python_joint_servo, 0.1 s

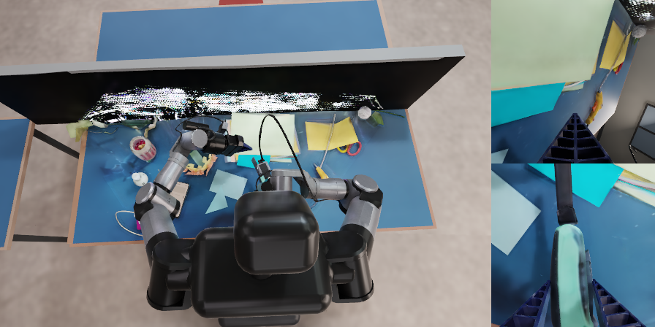R joints -50 -39 58 -131 -44 100 -22, 270 -68 104, 25 10 -96, 34 -94 -1, 48. L joints -50 33 -36 -63 99 60 66, 452 -4 105, 12 -78 -61, 20 -58 79, 0. Camera 47 25 1209, 29 0 -96, -4 -100 -1
right.servo_j([-0.869, -0.682, 1.013, -2.278, -0.763, 1.741, -0.392])
right.gripper.move(0.048)
left.servo_j([-0.871, 0.572, -0.636, -1.102, 1.724, 1.044, 1.150])
left.gripper.move(0.000)

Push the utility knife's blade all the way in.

right.servo_j([-0.934, -0.693, 1.034, -2.249, -0.801, 1.724, -0.355])
right.gripper.move(0.003)
left.servo_j([-0.879, 0.548, -0.644, -1.070, 1.716, 1.036, 1.166])
